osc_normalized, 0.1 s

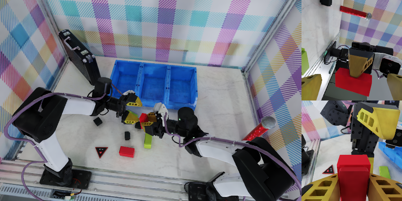R 222 1 168, 22 96 -19, 95 -25 -18, 31. L 266 35 161, -20 -98 -9, 25 -14 96, 88. Camera -128 -44 833, 57 4 -82, 10 -99 2

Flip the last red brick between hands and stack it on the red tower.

[-0.023, 0.027, -0.019, -0.110, 0.002, 0.025, 0.49, 0.008, 0.060, -0.016, 0.094, 0.012, 0.041, -0.16]
